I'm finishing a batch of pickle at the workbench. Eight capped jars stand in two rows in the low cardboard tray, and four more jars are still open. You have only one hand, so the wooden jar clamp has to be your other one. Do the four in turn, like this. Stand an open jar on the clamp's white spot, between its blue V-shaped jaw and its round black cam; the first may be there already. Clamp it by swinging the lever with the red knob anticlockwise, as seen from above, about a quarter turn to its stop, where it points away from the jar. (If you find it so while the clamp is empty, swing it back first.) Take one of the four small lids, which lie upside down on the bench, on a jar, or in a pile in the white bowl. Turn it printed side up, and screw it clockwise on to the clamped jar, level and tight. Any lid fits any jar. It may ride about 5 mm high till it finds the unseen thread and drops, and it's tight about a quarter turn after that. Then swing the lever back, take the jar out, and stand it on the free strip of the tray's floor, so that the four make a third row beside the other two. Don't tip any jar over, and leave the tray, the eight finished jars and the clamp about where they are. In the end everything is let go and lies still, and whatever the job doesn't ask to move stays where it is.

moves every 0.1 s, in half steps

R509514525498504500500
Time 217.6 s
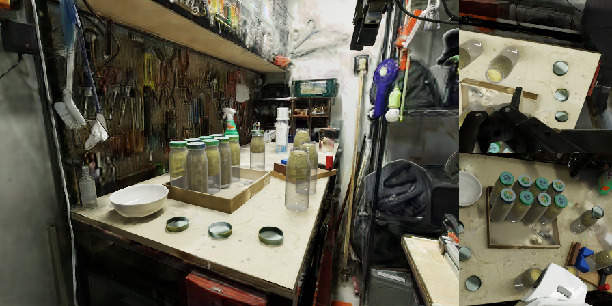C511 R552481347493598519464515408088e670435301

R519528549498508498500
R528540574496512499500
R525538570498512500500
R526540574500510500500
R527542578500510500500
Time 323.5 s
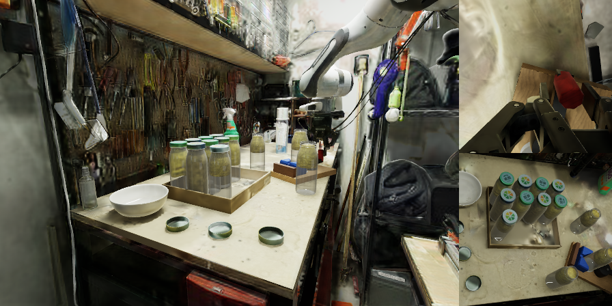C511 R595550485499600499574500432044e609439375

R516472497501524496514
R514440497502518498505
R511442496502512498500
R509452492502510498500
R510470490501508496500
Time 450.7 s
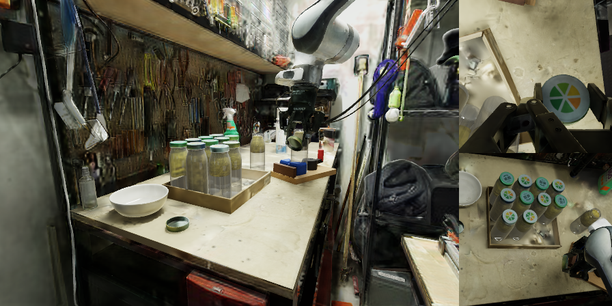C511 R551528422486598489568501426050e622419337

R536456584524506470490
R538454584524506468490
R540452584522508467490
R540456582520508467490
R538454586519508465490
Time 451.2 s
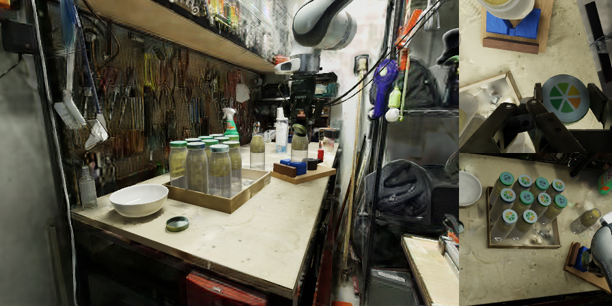C511 R558519435500600504563503423050e622420337

R539456590521508463490
R537460588519508463490
R535462591521508463490
R536460595520508461490
R535462591519508463490
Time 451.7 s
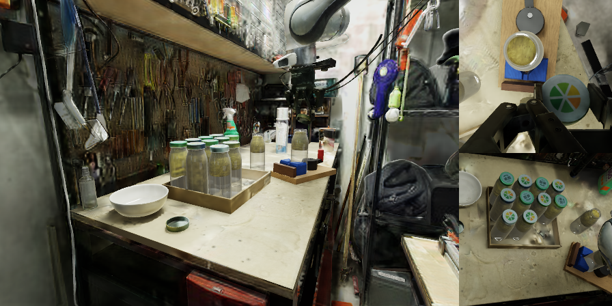C511 R566511448518597516559503420050e619420339

R534466595520510461490
R534472595520510459490
R524482577515508466490
R514502565514508468490
R510518557514508468490
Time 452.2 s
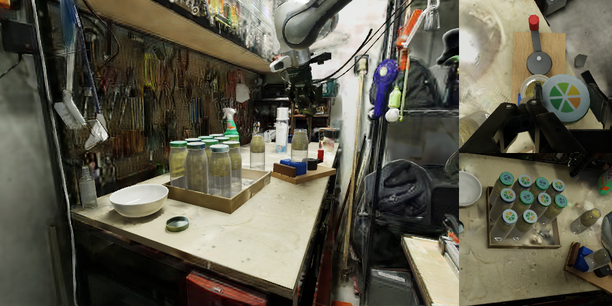C511 R572507459533591525555503417050e613422344

R505532544510506471490
R497538533507504476490
R493534526506502480490
R491528524507502484490
R490520522507500486490
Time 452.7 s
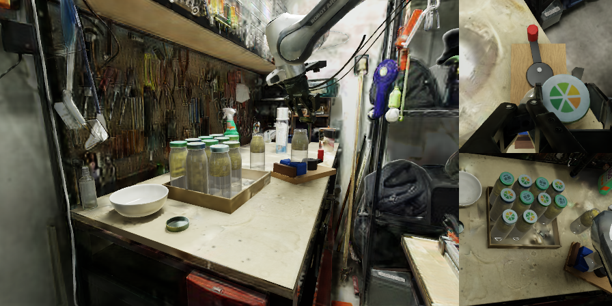C511 R573513461542587526553500415050e609424347

R488520523505498487490
R488520521506498489490
R488522521506498489490
R488520521506498489490
R488516521506498491490
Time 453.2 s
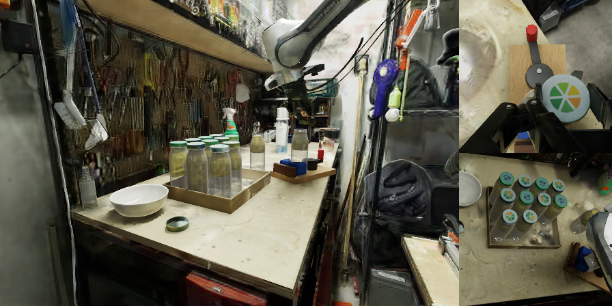C511 R573516461545586526551500414050e607425348

R488512521506496491490
R488508521505496493490
R488506521505496493490
R490506520505496493490
R490506520505496493490
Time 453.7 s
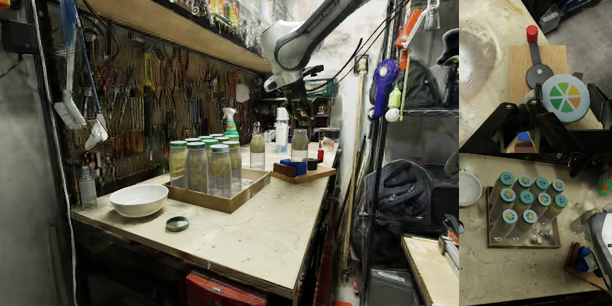C511 R573516462546585527552500414050e606425348

R490506520505496493490
R491504516
R494502511
R497500507
R501496504
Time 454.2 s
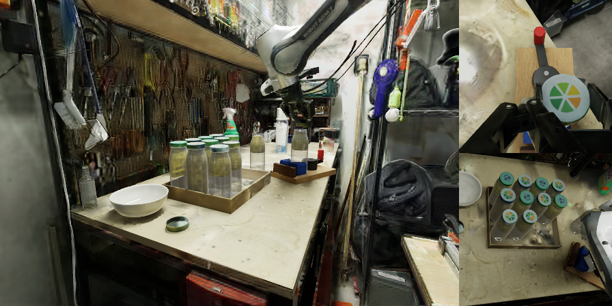C511 R571517464548583530553500415050e604426350

R504496499
R506496499
R505498497
R505498495
R503498495
